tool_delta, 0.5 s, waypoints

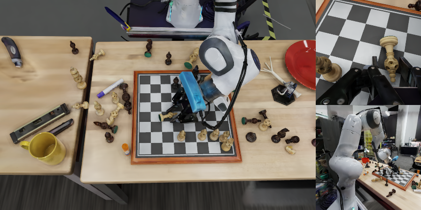R 55 810 363, -68 71 -19, -27 0 96, 35. Camera 844, 1 89 45, 100 -1 0

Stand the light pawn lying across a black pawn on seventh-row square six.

R502505500500500500499
